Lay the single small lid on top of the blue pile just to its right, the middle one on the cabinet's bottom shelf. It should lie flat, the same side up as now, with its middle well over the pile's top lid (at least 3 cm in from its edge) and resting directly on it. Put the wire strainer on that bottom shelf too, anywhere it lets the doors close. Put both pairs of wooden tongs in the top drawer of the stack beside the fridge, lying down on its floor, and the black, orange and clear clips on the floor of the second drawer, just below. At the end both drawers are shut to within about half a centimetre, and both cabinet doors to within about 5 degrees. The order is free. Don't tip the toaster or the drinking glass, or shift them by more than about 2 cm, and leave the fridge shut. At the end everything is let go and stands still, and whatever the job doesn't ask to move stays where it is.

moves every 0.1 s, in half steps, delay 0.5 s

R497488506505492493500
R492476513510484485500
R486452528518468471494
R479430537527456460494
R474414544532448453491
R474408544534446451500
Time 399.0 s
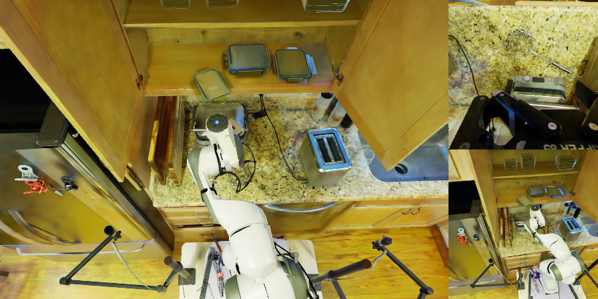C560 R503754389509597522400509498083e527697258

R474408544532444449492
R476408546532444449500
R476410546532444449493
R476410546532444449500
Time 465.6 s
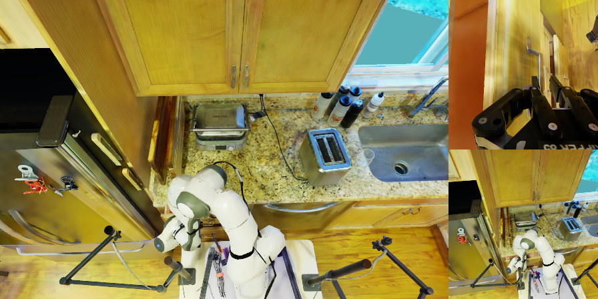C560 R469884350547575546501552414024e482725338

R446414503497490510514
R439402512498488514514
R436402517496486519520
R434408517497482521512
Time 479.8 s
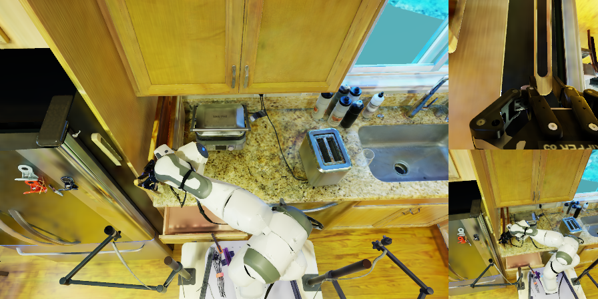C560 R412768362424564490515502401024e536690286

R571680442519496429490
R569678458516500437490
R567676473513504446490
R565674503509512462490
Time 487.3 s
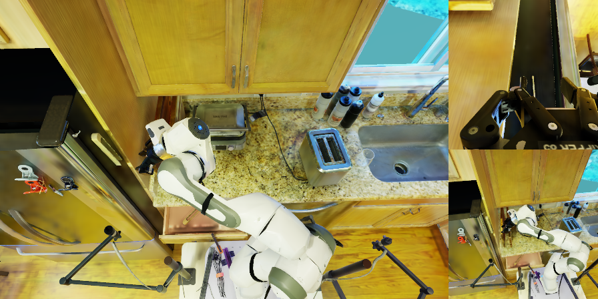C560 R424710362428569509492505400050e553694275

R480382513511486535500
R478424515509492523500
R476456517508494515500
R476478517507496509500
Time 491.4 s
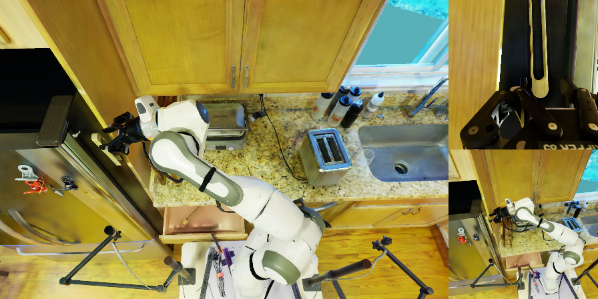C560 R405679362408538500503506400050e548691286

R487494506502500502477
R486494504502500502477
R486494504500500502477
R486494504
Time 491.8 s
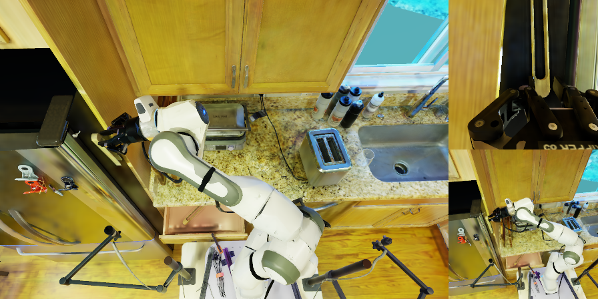C560 R405679362407538500502507400026e548691286

R486494504
R486494504
R486494504
R515490504
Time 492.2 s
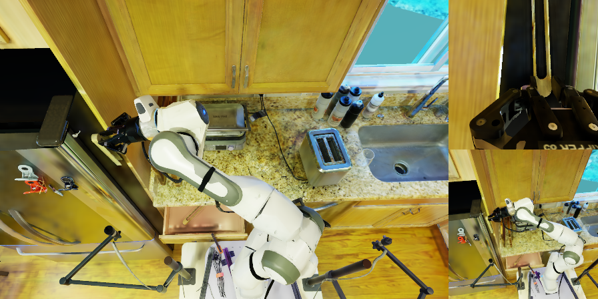C560 R405679362407538500503507400024e548691286

R545488506
R559524504493500493490
R573562500485498482490
R567626491473496467490
R559672486466494456490
R550698485459496449490
R547708486456496445490
R547708486462498444490
R546704484468498444490
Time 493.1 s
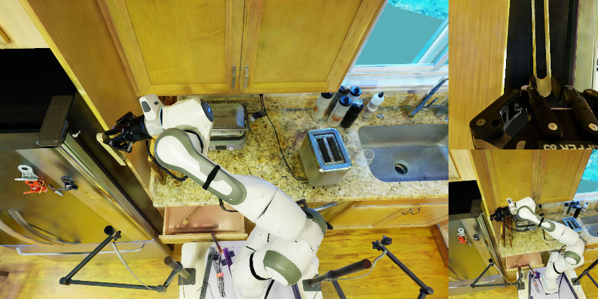C560 R409681364408539499503504400024e549692285

R551700477481496446490
R556696468493494448490
R561694462506492451490
R564692453516490453490
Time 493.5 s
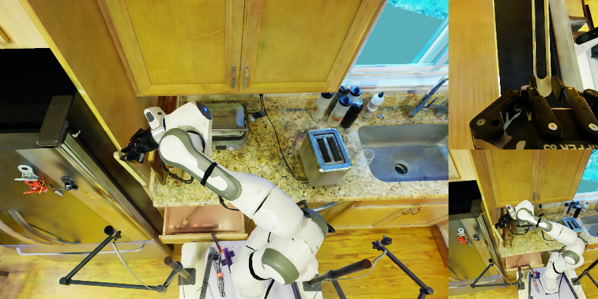C560 R414708362419557486507486401024e548692285

R565690455522488457490
R565690459527486458490
R569692460531486460490
R570692464531486460490
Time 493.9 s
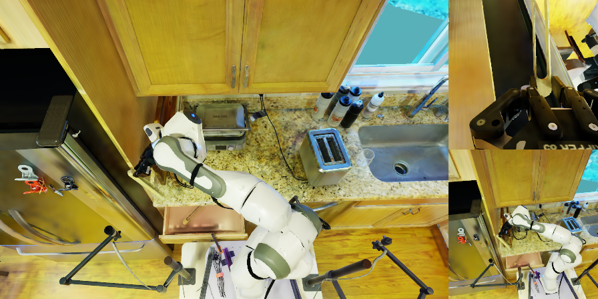C560 R418738359435573478507476403024e544691287

R570692464531484460490
R568690467531484460490
R567686473529488462490
R564682479527492462490
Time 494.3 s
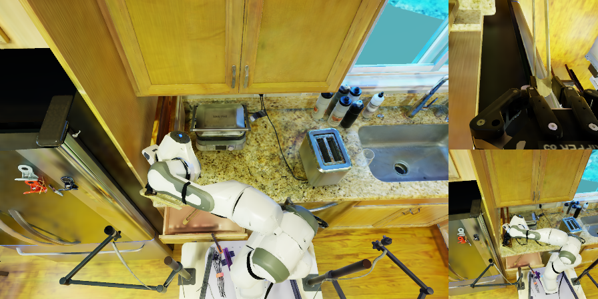C560 R423766351454586480510483402024e542690286

R563674492522498465490
R561666502518502467490
R558658514512510472490
R557652521509514475490
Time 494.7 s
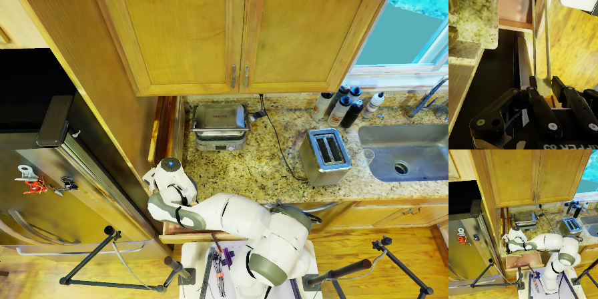C560 R430794344472595490518495402024e537690286

R556648523507516477490
R554648523505516477490
R551648521503518477490
R547650518503518479490
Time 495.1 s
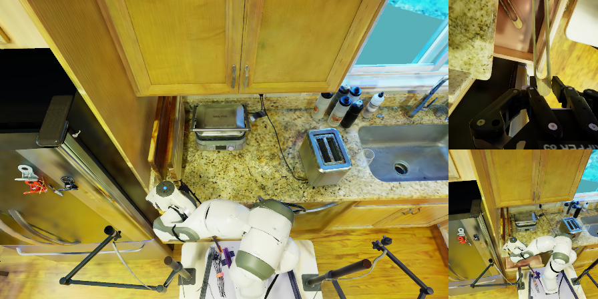C560 R437820341488599499523502403024e527690290

R543648520503518479490
R542648525503518479490
R542632525503508479490
R539618523504498481490
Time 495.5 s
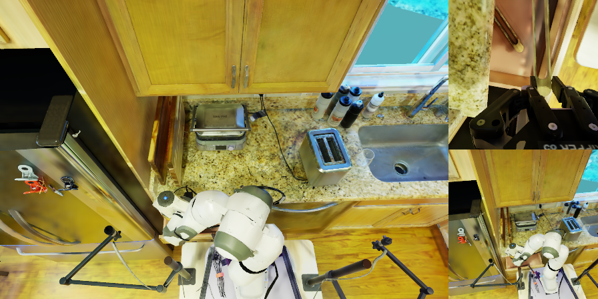C560 R444841343500600503518503402024e513692303

R539584523504482485490
R541556523504468487490
R545520522505452491490
R548494524503438494490
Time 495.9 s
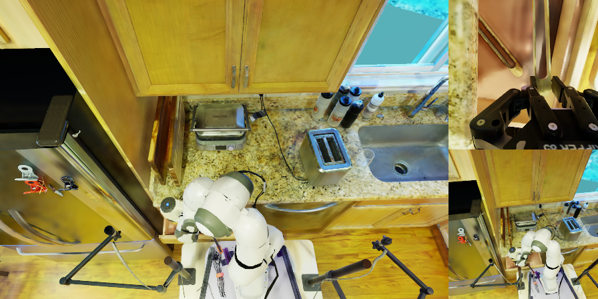C560 R451862345510599504513503401024e500701319

R548482524503432494490
R551480521503430494490
R547492522505442491490
R541504523507452489490
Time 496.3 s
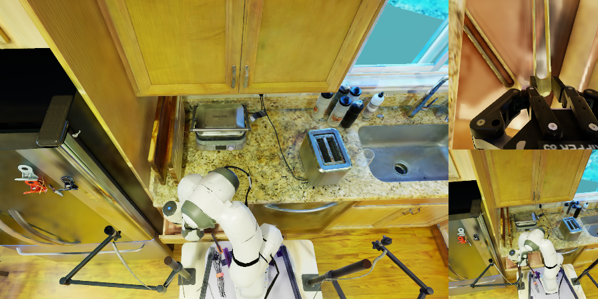C560 R457876347517598505524501403024e490709327

R530526526510466487490
R520550530514474484490
R512556529514484486490
R508558527513490490490
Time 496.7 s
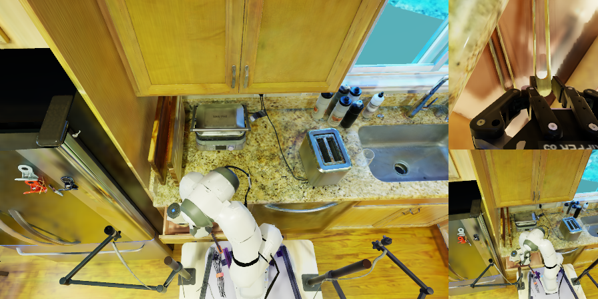C560 R462877351517598511554500416024e489710327

R507548525511496492490
R509540525511498494490
R509524521510500497490
R508512517508502497490
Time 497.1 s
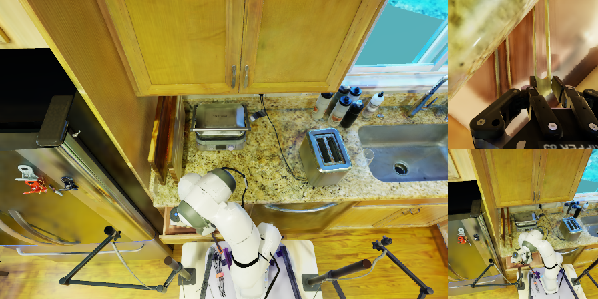C560 R466880354520596518570499428024e486713327

R510506515506502499490
R512506513506502499490
R512506513506502497490
R513506510506504497490
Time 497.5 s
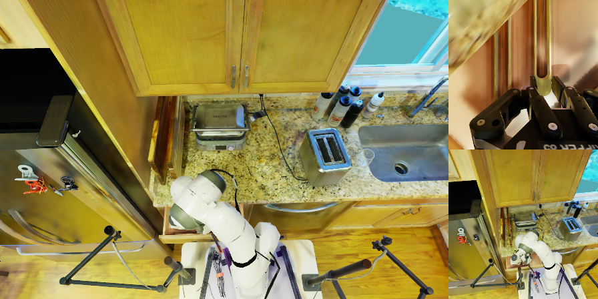C560 R465887355522595521573498431024e479719328

R511506511504504497490
R511506509
R511506509
R511506509
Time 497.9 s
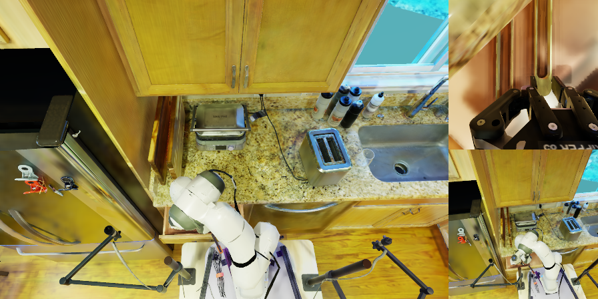C560 R465888356522595522573499432024e478720328

R511506509
R511506507
R511506507504502497514
R511506507504502497513
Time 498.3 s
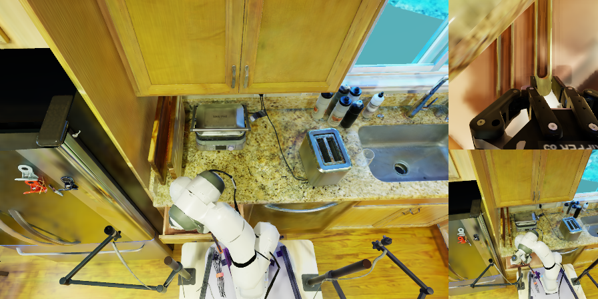C560 R465888356522595523573500432024e478720328

R506474503500506500514
R500440498499508504507
R491404493495510509500
R490376485491510509500
R493362477491506509500
R496358470491502509500
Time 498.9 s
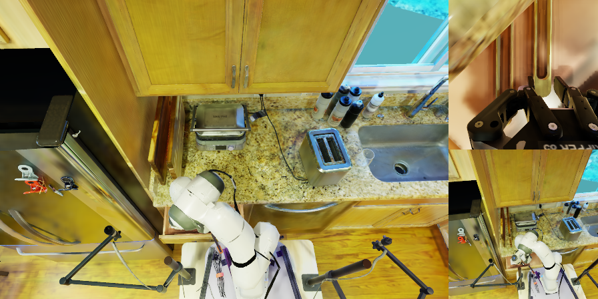C560 R466888356522595523573499432034e479720328

R483380450495488509495
R473400431499478508495
R458426415501468508491
R447442406503462508495
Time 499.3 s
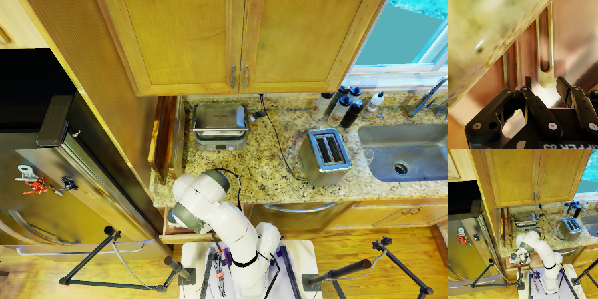C560 R462882356519596519569501428037e484715327

R437450407505458509491
R431454408508456511495
R427456409508458513491
R421456410508458515495
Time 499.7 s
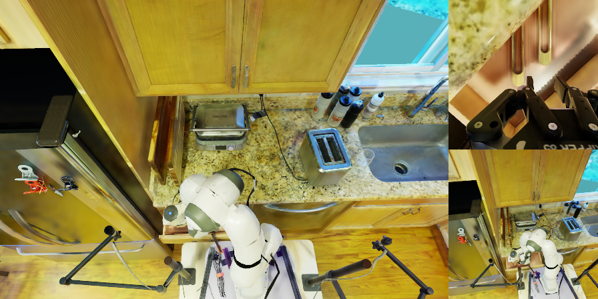C560 R455868350512598517572503431032e494705322

R420460418508460515492
R423466423508462515500
R447490453506476511500
R471516478503486508500
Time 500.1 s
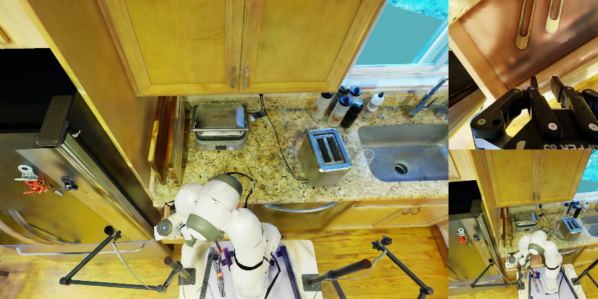C560 R444864335504598520585507448021e494702315

R488540498501494504500
R497556506
R496560513500500502500
R494558515
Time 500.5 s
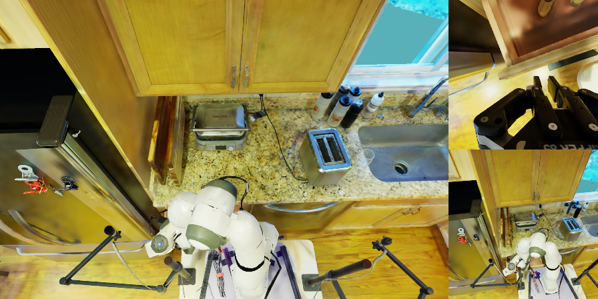C560 R432861322494597523593514467013e491702311

R491540542507504505505
R491526568511506509505
R492512590517506510507
R495504612523508509500
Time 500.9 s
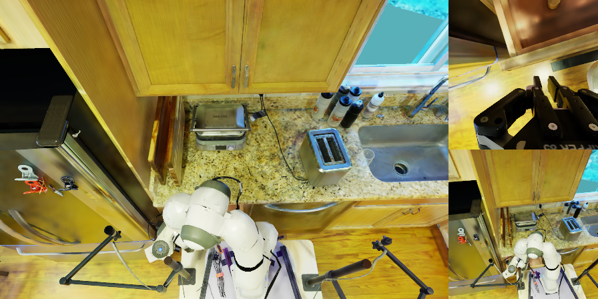C560 R431866321491596525595516472013e486705312

R495504628525514509506
R496506636528518510500
R495518626526530515508
R495528616525542521506
